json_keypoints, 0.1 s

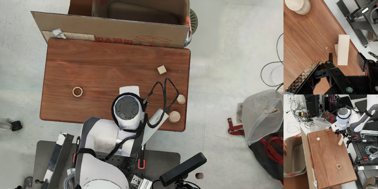R 463 -71 109, -3 -4 -100, -84 55 0, 53. Camera 420 -106 1411, 10 1 -99, 13 -99 0
{"arm": {"points": [467.0, -65.9, 228.6, 493.9, -91.2, 108.7, 432.7, -51.3, 108.8]}}

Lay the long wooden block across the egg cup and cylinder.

{"arm": {"points": [464.1, -64.4, 226.7, 492.5, -88.5, 106.9, 431.1, -47.7, 106.7]}}
